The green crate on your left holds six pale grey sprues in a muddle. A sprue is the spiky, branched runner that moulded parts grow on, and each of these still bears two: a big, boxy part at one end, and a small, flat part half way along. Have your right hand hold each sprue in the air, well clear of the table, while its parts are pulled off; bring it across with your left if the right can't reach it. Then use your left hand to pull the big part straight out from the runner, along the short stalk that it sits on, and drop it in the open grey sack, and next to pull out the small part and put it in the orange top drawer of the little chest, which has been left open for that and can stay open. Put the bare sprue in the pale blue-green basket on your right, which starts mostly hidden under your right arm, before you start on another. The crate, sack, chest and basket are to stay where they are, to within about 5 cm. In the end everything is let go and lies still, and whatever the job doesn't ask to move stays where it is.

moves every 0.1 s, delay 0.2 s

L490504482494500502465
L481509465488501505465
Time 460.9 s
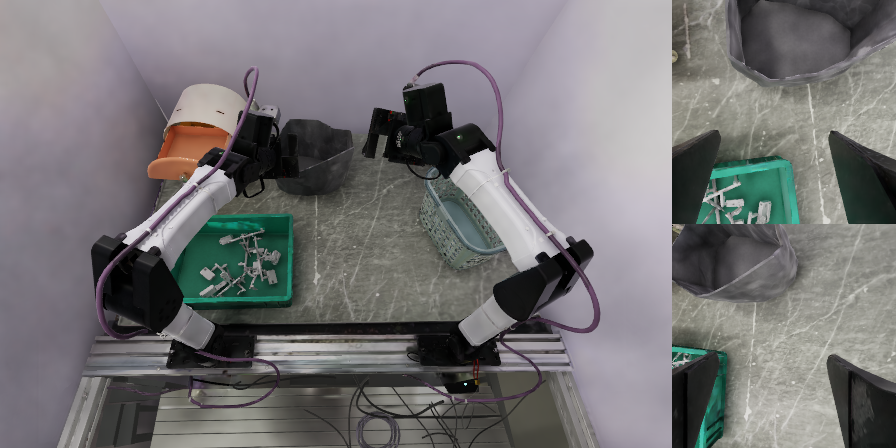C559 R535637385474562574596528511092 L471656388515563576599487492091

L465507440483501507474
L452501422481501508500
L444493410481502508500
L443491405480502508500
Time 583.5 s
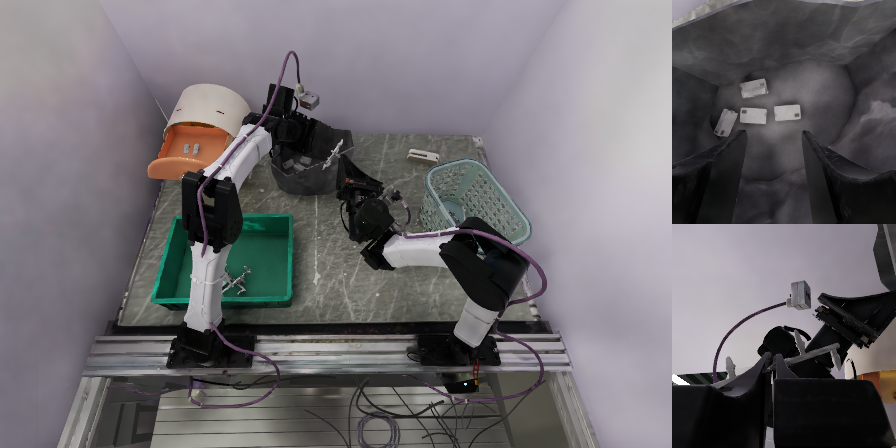C559 R514642385499484599466593515004 L487675425543567560585492449048

L509409442484511449500
L507417428481513444500
L508427421479516442500
L509440419479516444500
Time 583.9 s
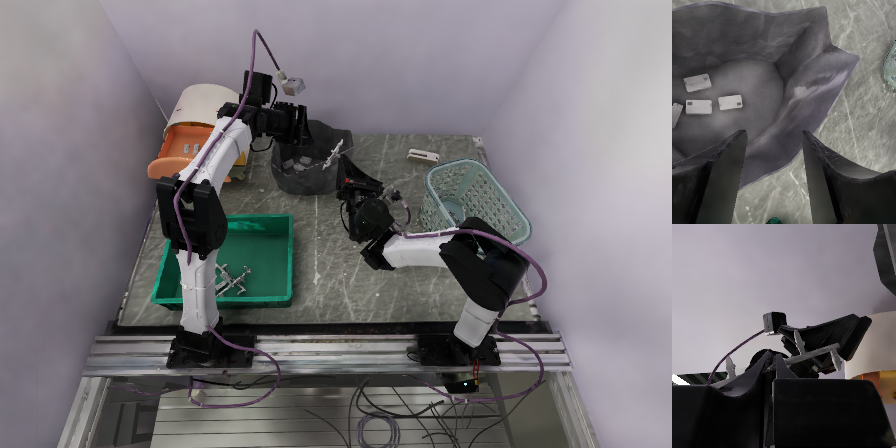C559 R514642385499484599466593515004 L488657413568554550573458446048

L508444421481515447500
L511460432483512457500
L514472444486509466500
L522480468491506478500
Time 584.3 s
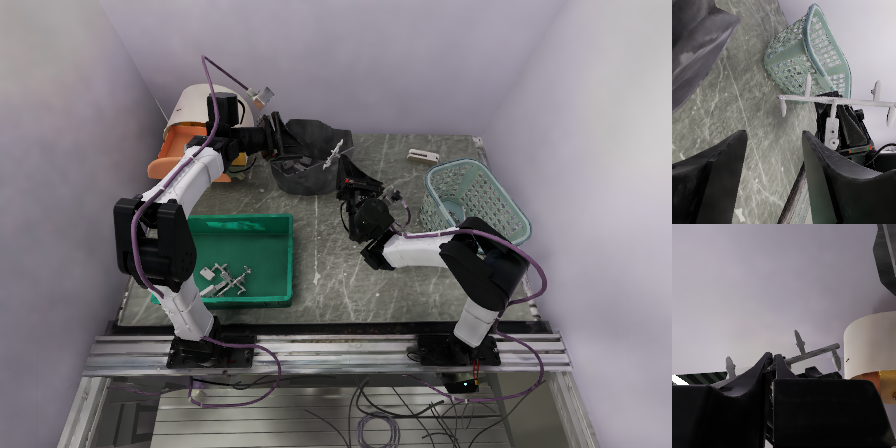C559 R514642385499484599466593515004 L489645389591522535536417457048

L527489486493504487500
L532488498497503492500
L531492504499502496500
L524501510497500498500
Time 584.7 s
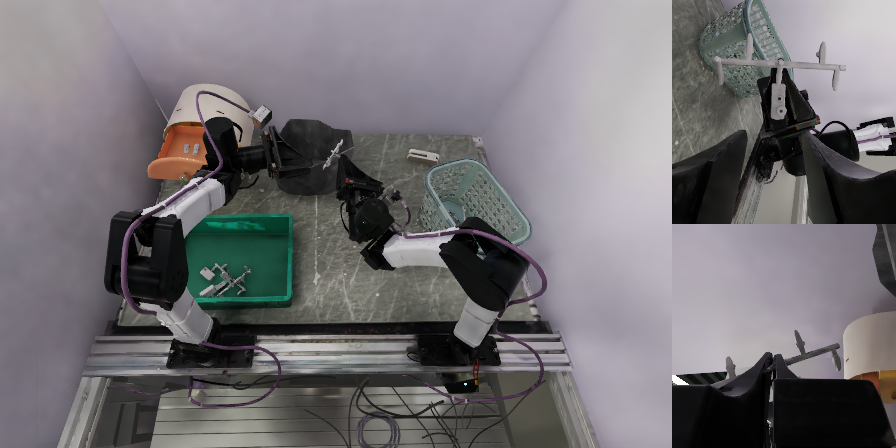C559 R514642385499484599467593515004 L495640377596503527513408464048

L518508513495498499500
L511506514496497500500
L507503512497497500500
L504501512498497500500
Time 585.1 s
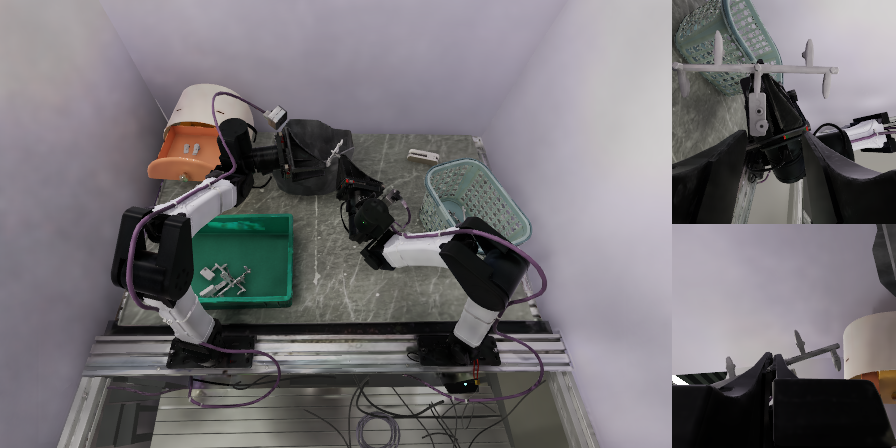C559 R514642385499484599467593515004 L501641376597502523510407465048

L504501511498497500500
L504501511498497500500
L504501511498497500500
L503501510497497500500
L502502506497498500500
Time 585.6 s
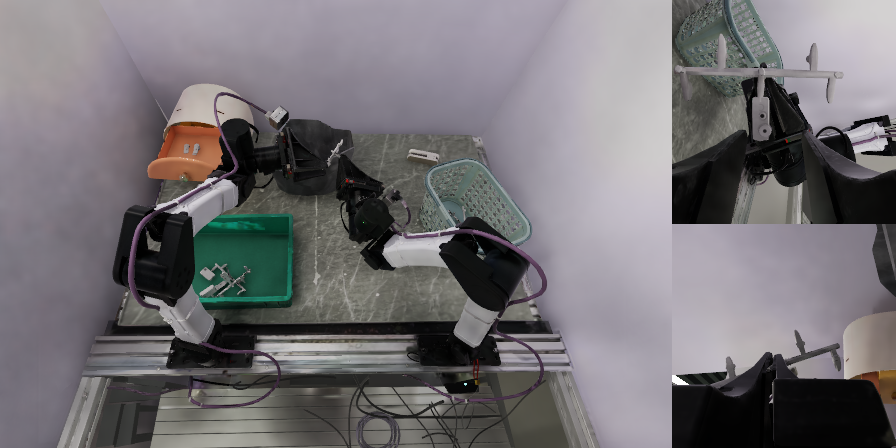C559 R514642385499484599467593515004 L502641377597502524511407465048

L501502503
hold
hold
hold
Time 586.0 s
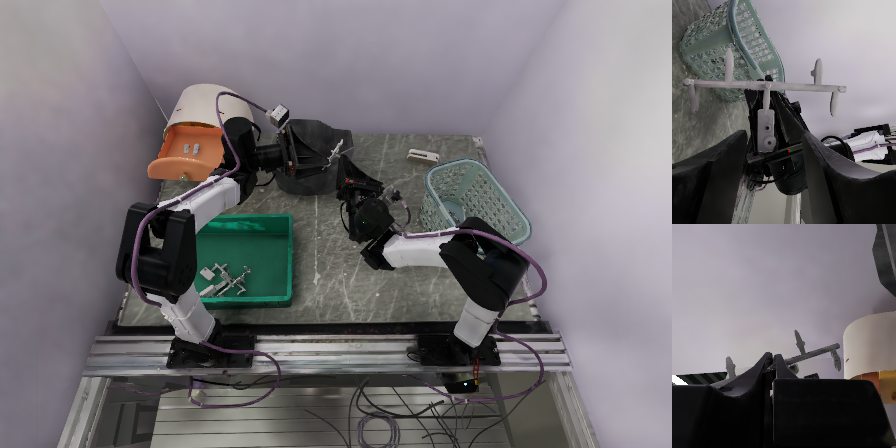C559 R514642385499484599467593515004 L502641379596502526511407466048

hold
L500501501500500500500
L501500502501500500500
L501502503
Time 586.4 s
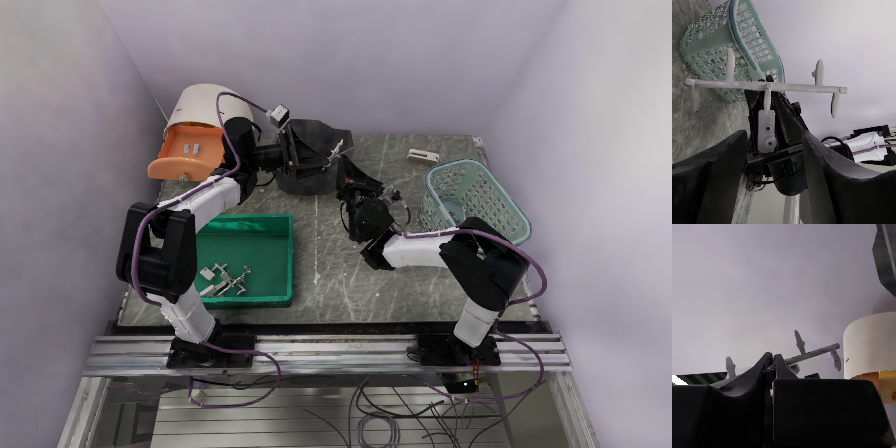C559 R514642385499484599467593515004 L502641379596502526511406467048

L501503503
L501503502
hold
hold
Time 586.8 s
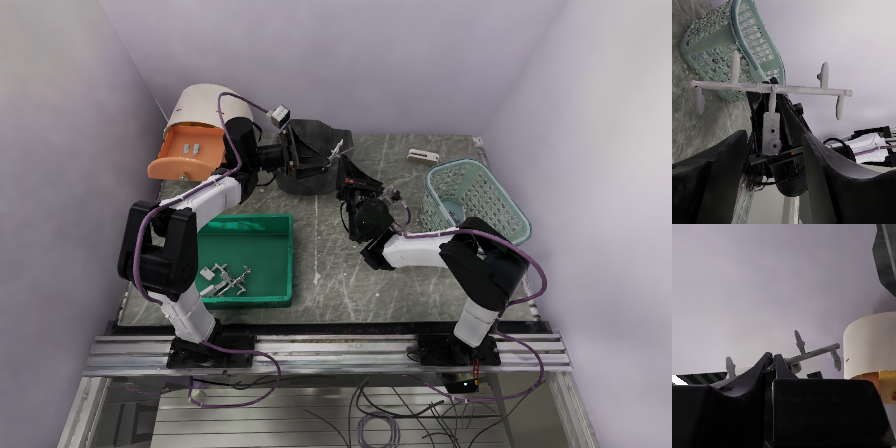C559 R514642385499484599467593515004 L503642380596503526512406468048

L500497500
L500497500
L500497500
L500498500
L500498500
hold
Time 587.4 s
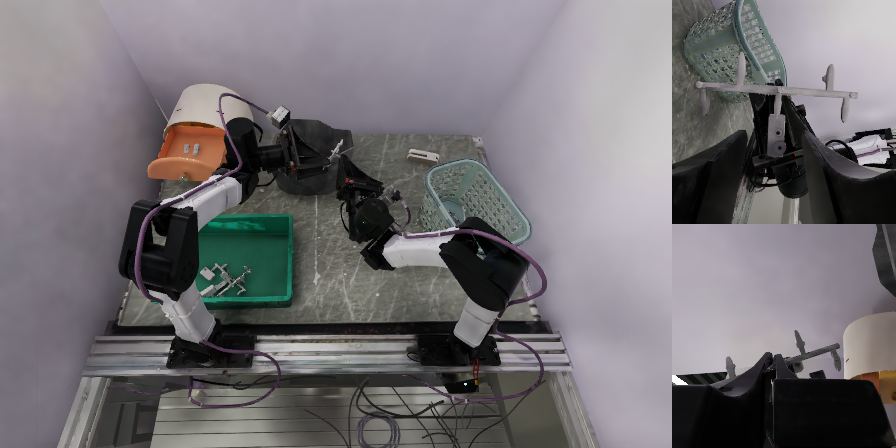C559 R514642385499484599467593515004 L503642380596503527512406468048

hold
hold
hold
hold
